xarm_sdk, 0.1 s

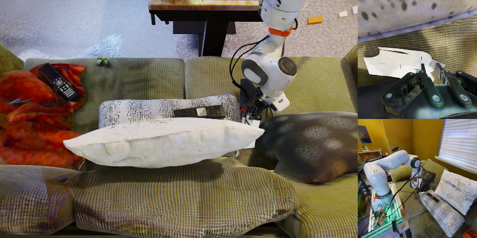R 471 142 12, 0 -8 -100, -99 15 -1, 29. Camera 982 -187 982, -45 0 -89, 0 100 0
arm.set_servo_cartesian([471.2, 141.5, 12.2, -179.6, -4.4, -98.5])
arm.set_gripper_position(282)

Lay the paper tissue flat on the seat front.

arm.set_servo_cartesian([465.9, 137.4, 9.2, -180.2, -4.9, -98.3])
arm.set_gripper_position(3)
